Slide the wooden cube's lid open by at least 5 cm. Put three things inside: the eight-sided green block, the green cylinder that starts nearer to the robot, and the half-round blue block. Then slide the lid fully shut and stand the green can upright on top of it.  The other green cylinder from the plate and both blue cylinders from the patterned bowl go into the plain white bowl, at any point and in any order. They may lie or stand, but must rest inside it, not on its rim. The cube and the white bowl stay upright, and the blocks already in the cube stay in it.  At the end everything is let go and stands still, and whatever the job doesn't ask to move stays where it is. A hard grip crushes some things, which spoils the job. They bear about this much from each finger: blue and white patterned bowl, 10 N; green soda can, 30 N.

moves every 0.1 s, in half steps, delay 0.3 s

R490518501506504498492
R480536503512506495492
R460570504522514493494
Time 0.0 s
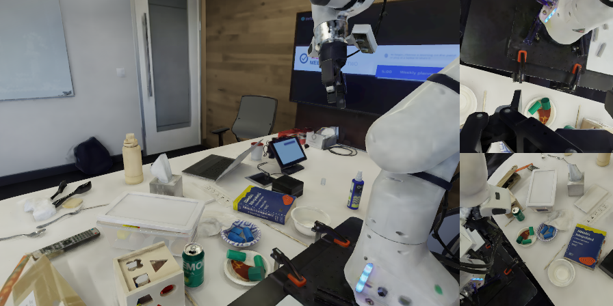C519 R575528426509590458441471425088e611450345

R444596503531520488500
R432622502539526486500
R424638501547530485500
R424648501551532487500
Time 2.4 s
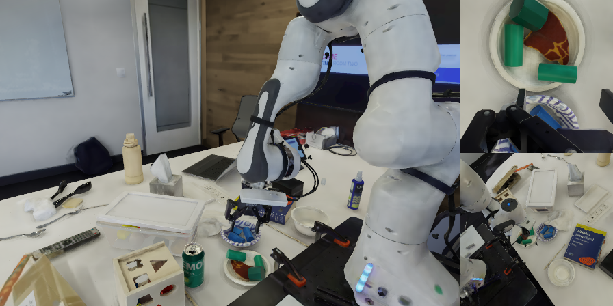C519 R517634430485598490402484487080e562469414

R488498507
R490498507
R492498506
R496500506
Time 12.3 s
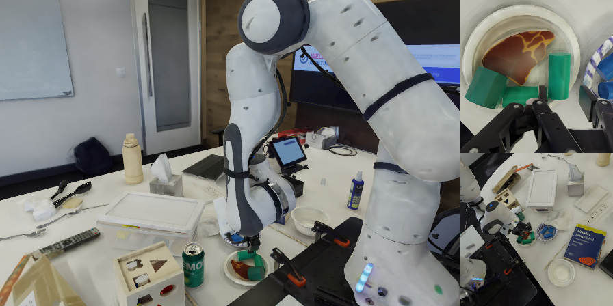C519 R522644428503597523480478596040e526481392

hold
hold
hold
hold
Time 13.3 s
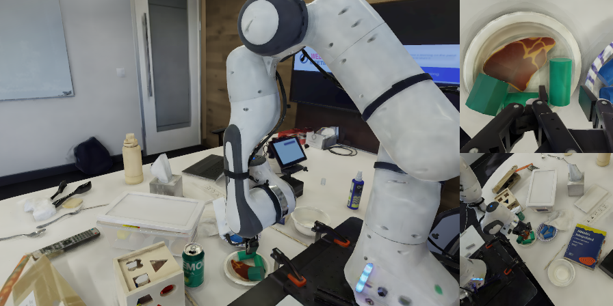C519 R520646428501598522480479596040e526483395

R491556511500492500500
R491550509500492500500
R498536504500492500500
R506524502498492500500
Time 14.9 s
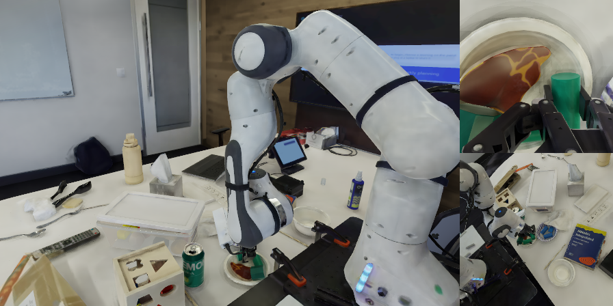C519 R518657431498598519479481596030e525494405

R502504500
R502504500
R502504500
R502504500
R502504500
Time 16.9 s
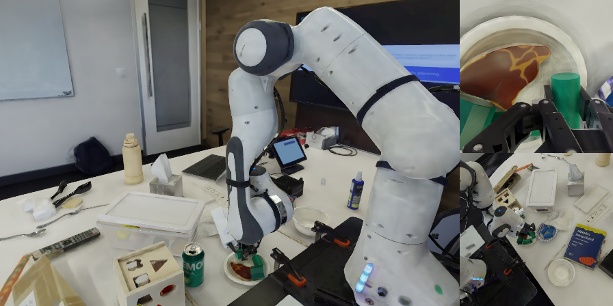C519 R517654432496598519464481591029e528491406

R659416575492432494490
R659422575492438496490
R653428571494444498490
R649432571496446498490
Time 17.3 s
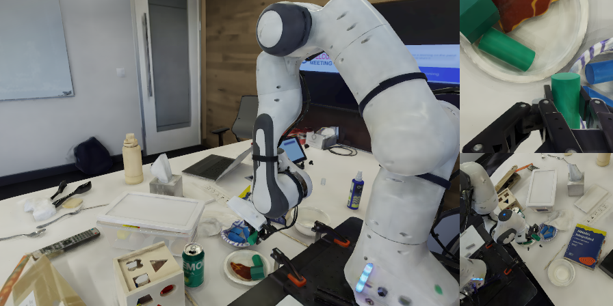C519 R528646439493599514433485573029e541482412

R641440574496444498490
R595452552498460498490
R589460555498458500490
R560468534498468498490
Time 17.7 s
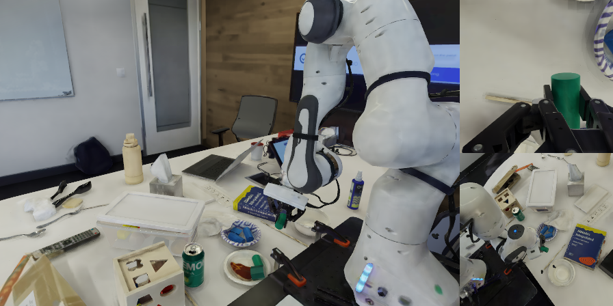C519 R555638454490599507412488547029e572473422

R571476542498454500490
R560480534500460500490
R585486547500446500490
R583508545498432502490e621532483
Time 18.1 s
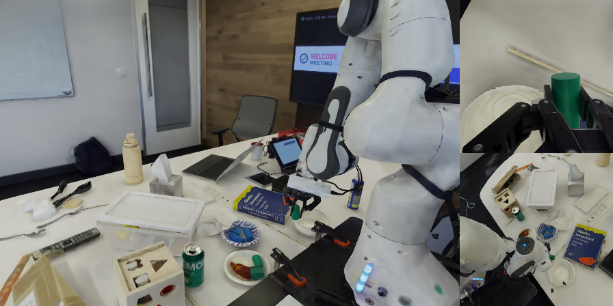C519 R568634462488599504405488529029e595471422

R579526545498418506490
R552556533498418508490
R523582519497422510490
R498598506497432510490
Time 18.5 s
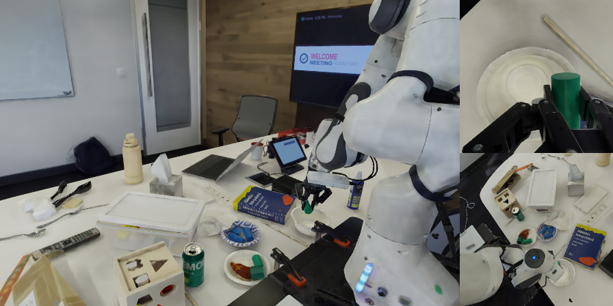C519 R581632470488599501401488500029e612473418

R484604501497442510490
R482592501498460506490
R488580501498476502490e502570540
R496560500498486500490
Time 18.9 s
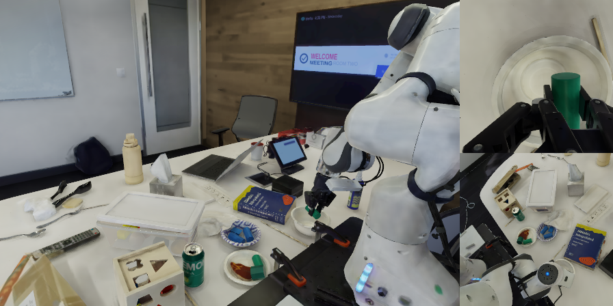C519 R588642473484599496408484463029e625484420

R500544500500492498490
R498524498500494496490
R500512492502496496490
R498504492
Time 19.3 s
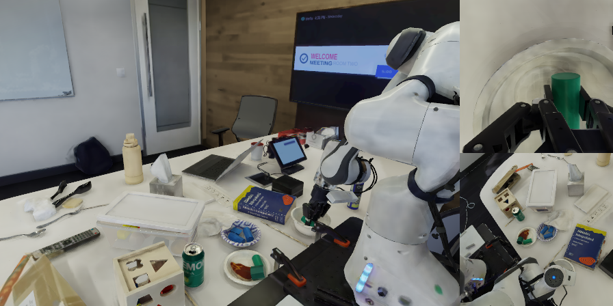C519 R587654473481598493414480453029e629495425

R500500492
R498498492
R498496492
R498496492
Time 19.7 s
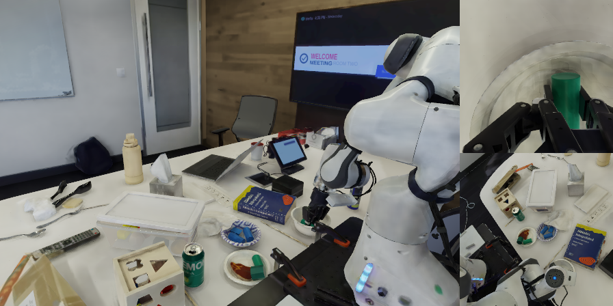C519 R587657473481598493415480452029e629498426

R498496492
R498496492500500496514
R498496492500500496509
R498496492500500496509
R498496492
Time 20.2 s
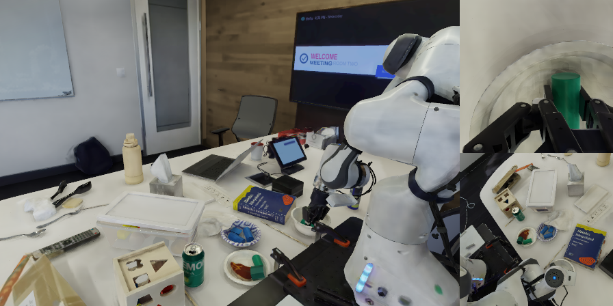C519 R587657473481598493415480451029e629498426

R500494494
R500492494
R500492494
R502492494
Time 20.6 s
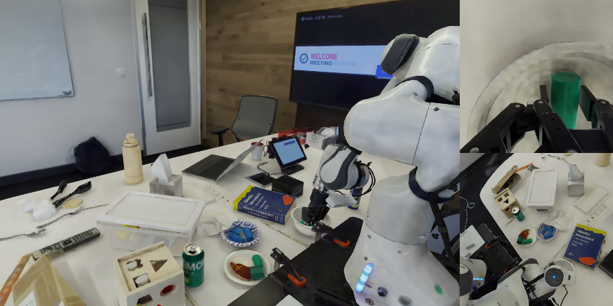C519 R586657473482598493415481450038e628498427

R504492496
R504494498
R504496500
hold
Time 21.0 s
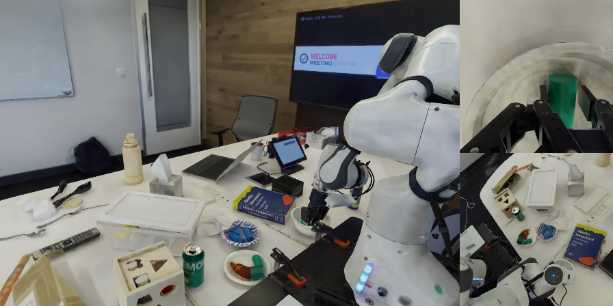C519 R586657472483598493415481451038e627497427

hold
hold
hold
R502482502
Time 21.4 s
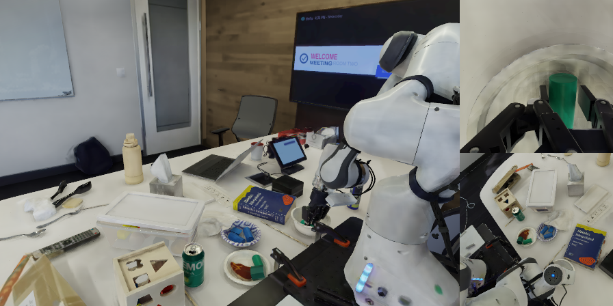C519 R587656472483598493415482451038e626495426

R506464504
R506428504500498498500
R506398500498494496500
R471386484497486490500
R434386470495478484500
R387416455495476482500
R357446449493480482500
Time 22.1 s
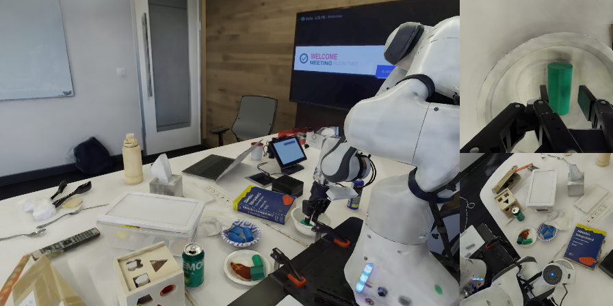C519 R586648474484599495415484450038e626490424

R341474448495484482500
R337492452495486484500e364478530
R341504458497488486500e368494532
R347512463497490486500
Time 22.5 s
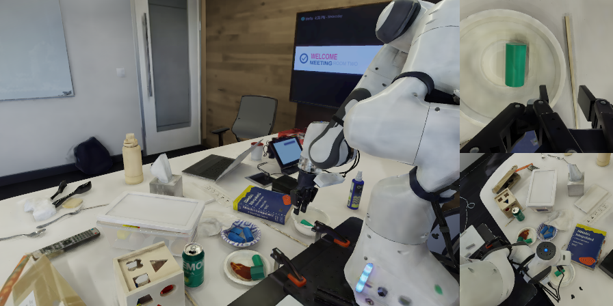C519 R570636469490599493420488441038e615479422

R350516467499492488500
R352520475499492488500
R363526480497492488500
R371534486497492488500
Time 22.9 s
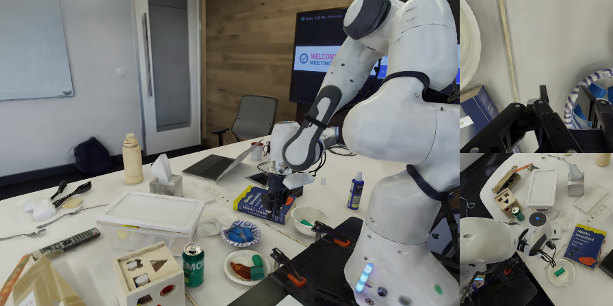C519 R544636460496599491424491436038e596477427

R391540491495492490500e415550525
R405542492493492490500
R434542498493492490500
R456542503493494490500
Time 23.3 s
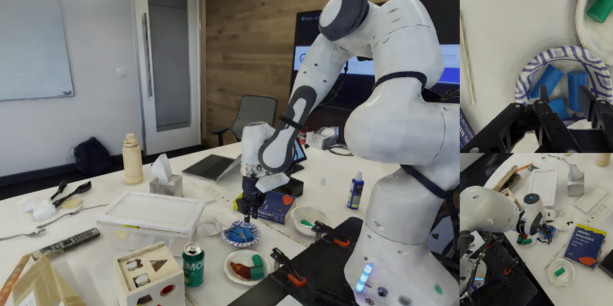C519 R526637455502600492427496432038e582478428

R476534505494496492500
R486528507494500496500
R492522506
R494518506
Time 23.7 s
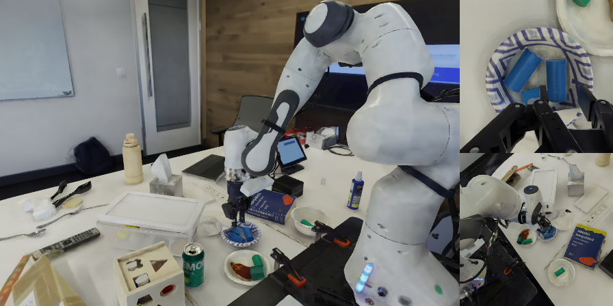C519 R514640453507599491431498428038e573483430

R492516504
R490514503
R490512503
R492510500
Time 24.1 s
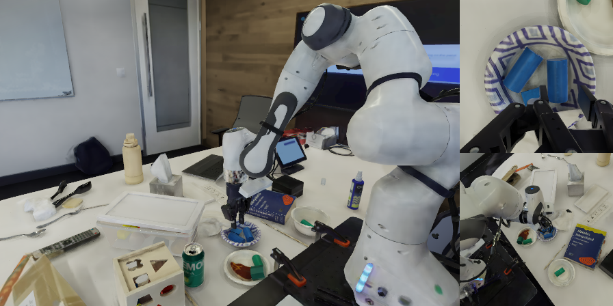C519 R514642454507599491431499428038e572484430

R494506500
R496500498
hold
R500496498
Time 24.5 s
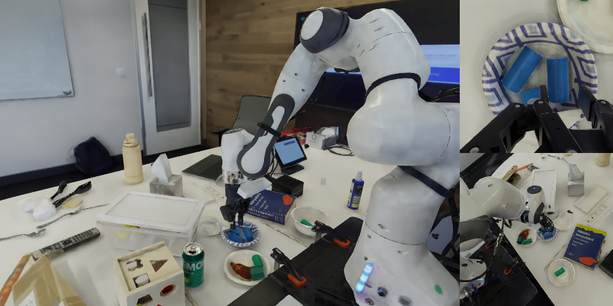C519 R513643454508599489430498428038e571486431

R502496500
R502496500
R502496500
R502496500
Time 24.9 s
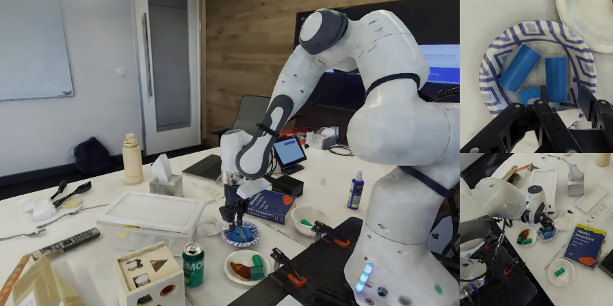C519 R512644454508599489431497428038e571487432

R502496500
R504496500
R504496500
R504496500
R504496500
R504496500
R504496500
R504498500
R502498498
R502498496
R502500496
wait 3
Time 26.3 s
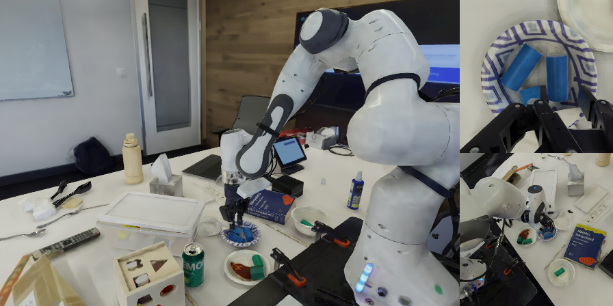C519 R513643454508599489431497428038e571487432

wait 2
R498516506496500502500
R499534510490500505500
R498550508490500505500
R496564508492500504500
R492572502494500504500
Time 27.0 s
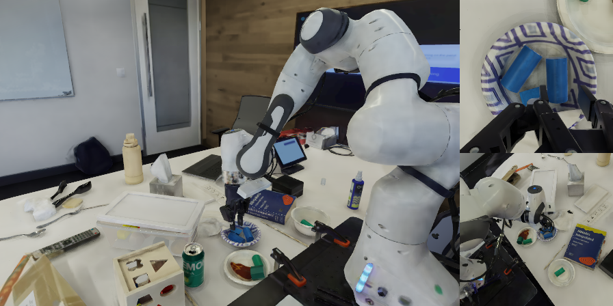C519 R513643454508599488431497428038e571487432

R488576503
R488572505
R489566509
R490554505
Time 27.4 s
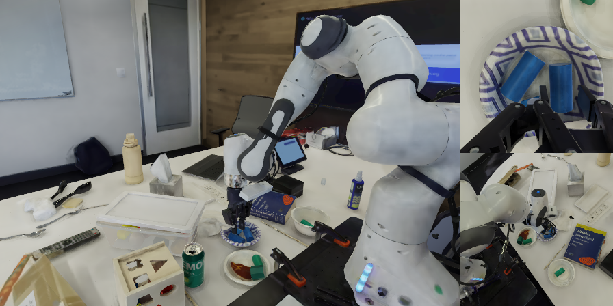C519 R515648453507599484430494428038e573491434

R494542500
R494532502
R492526506
R492522506
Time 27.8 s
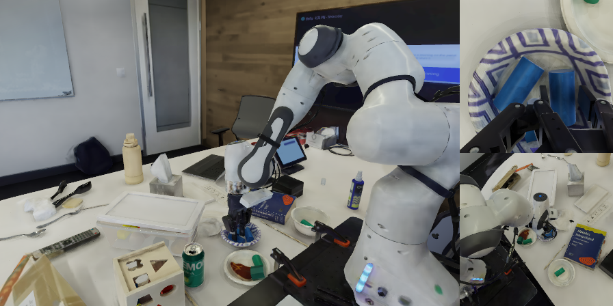C519 R515654452506598482430492429038e572495436

R492522506
R492522506
R492522508
R492520506504500500462
R492516506502502500462
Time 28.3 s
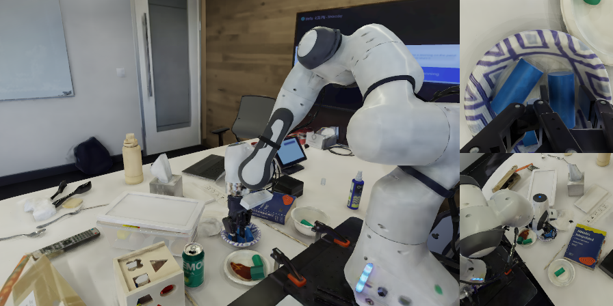C519 R515655452506598483431491428038e572496436

R494510506502502500465
R496508504502502500471
R498508502500502500471
R500508502500502500471
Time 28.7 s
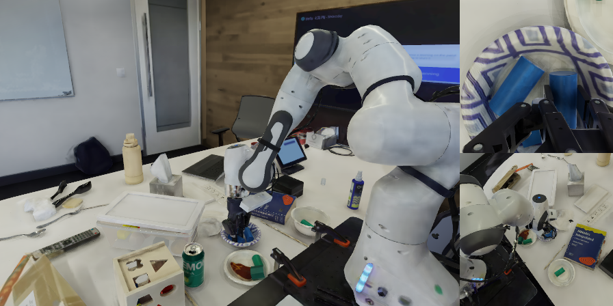C519 R514657452506599484432492428029e570497437

R500508502
R500508502
R500508502
R500508502
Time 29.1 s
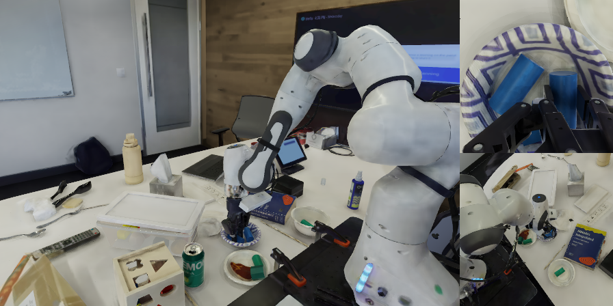C519 R514657452506599485431493428029e570497436

R500508502
R500508502
R500508502
R500508502
R500508502
R500508500
R500508500
R500508500
R500486502
R498464504
R523432513504506496490
R545400519508512492490
R598390530509514489490
R646390535507514488490
R682404535505512488490
R701420536503510490490
R700432534502506492490e577416449
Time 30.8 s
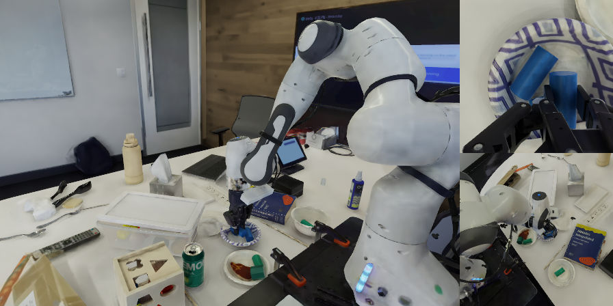C519 R518649458507599489428497431029e573491434

R692438532502502494490e571426450
R684442531504502494490
R676444531504504496490
R674452532504504496490
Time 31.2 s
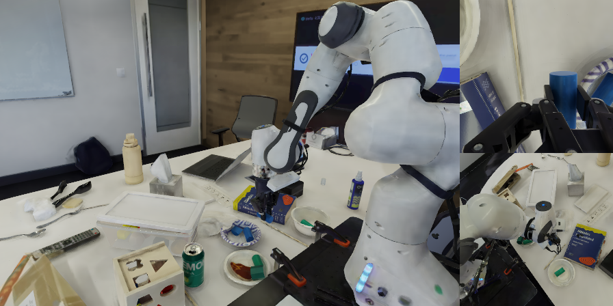C519 R542641467510599492423503436029e583481430

R674460534504506496490
R660486530506508496490
R646508529510510493490
R593542518510508493490
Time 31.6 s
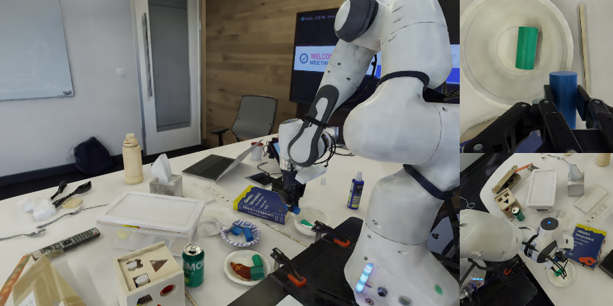C519 R572636477514599495421509440029e593476426

R547572507508506496490
R508584502504504498490
R490584501e465566548
R490566505e470554538
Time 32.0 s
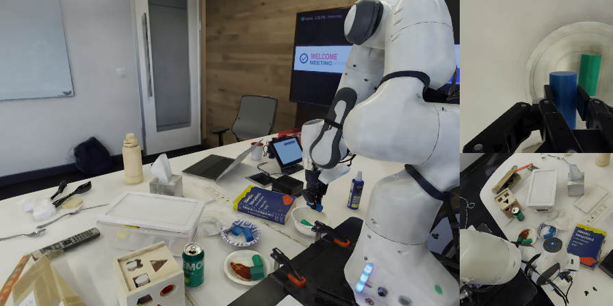C519 R593637481518598499418514444029e599476425

R496548506
R500524504
R504508498
R504498496
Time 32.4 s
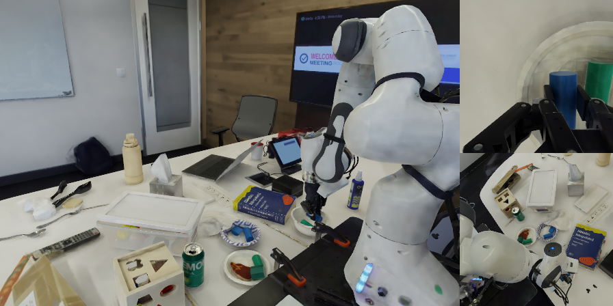C519 R594650481518598500418516445029e595485432

R504494496
R502494496
R500494496
R500494496
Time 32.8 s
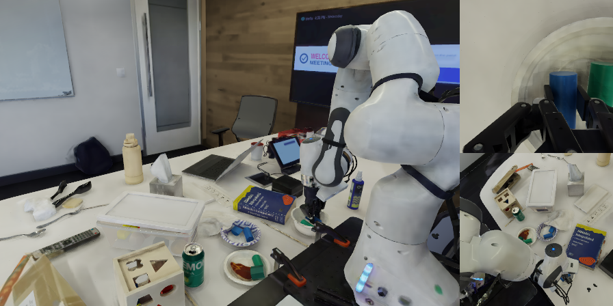C519 R594653481519598501418516445029e594488434

R500494496
R500494496500502500514
R500494496500502500509
R500494496500502500509
R500494496
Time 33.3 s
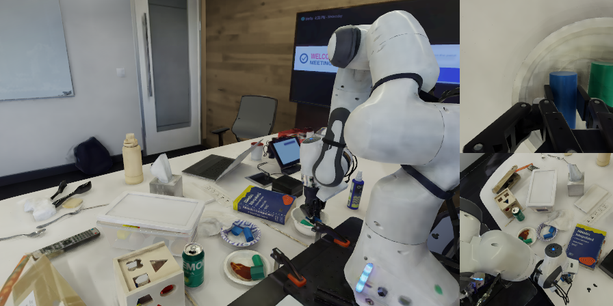C519 R594653481519598501418516446029e594488434

R500494496
R500494496
R500494496
R500494498
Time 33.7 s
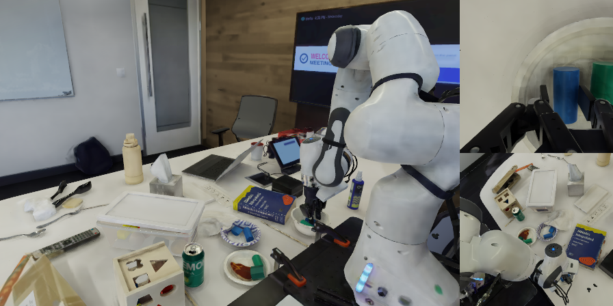C519 R594653481519598501417516446037e594488434

R500496498
hold
hold
hold
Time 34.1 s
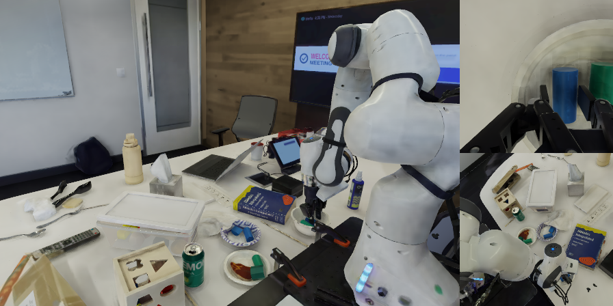C519 R594652481519598501417516446037e594488434

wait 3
R496480500
R494460500
R484426497502506500500
R479398491502512498500
R432408470504518498500
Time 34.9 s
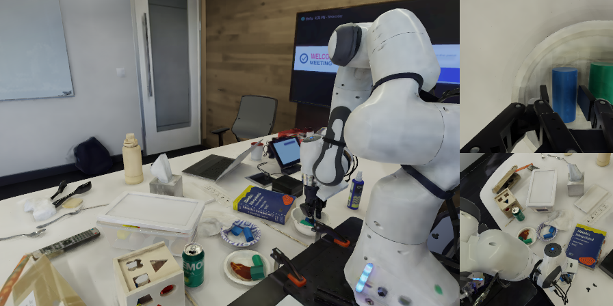C519 R594651481519598501417516446037e594486433

R389426451504520496500
R352458435504520496500
R331482428502518496500
R327498430502516496500
